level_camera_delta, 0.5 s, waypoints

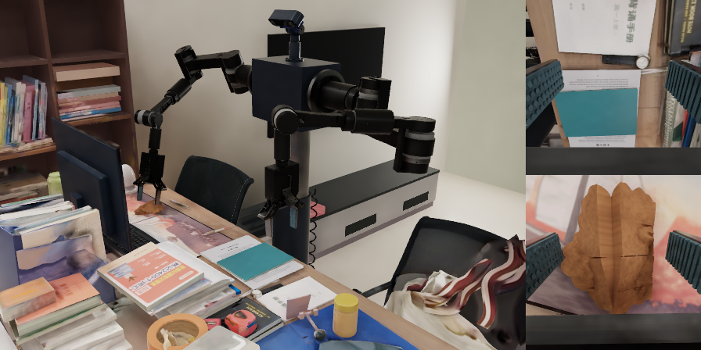R -478 814 1899, -13 96 -24, -88 0 48, 83. L 55 651 1305, 1 100 0, -78 1 -62, 82. Base. Head 0 49. Camera 863, 0 34 94, 100 0 0

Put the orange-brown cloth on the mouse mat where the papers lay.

R508413530500500500502 L500500499500500500502 B500500500 E500499
